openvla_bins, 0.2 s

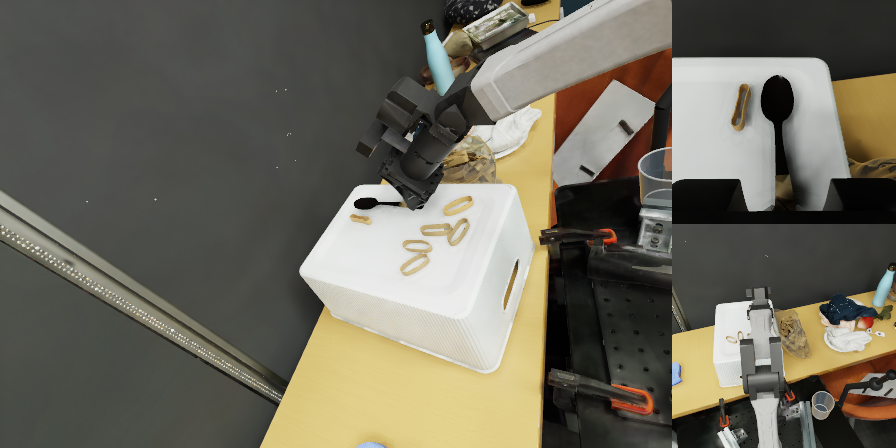R 153 -41 631, -21 37 90, 50 -75 43, 16. Camera 582, -48 -66 -58

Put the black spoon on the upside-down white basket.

128 128 128 128 128 128 0
